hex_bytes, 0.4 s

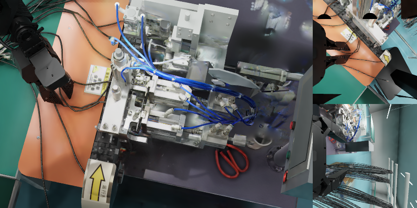R 295 891 -31, 33 25 91, 94 0 -33, 108. L -210 1098 342, 20 96 -20, -84 5 -54, 16. Camera 1114, 0 96 28, 100 0 0

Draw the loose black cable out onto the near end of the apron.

8008008008008008000007FE7FC7F1800800800F0D
